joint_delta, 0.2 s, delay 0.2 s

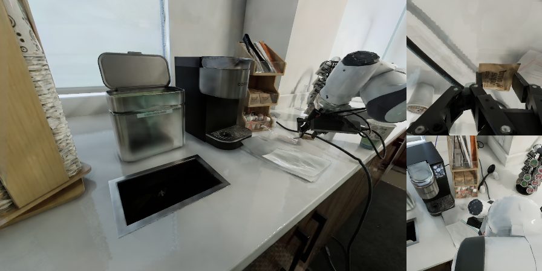R joints -27 14 0 -134 -74 169 90, 531 -238 40, 32 -39 -86, 74 68 -3, 44. Camera 265 495 316, 74 -52 -42, -56 -83 4

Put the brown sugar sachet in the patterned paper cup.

R439402565450836409017489
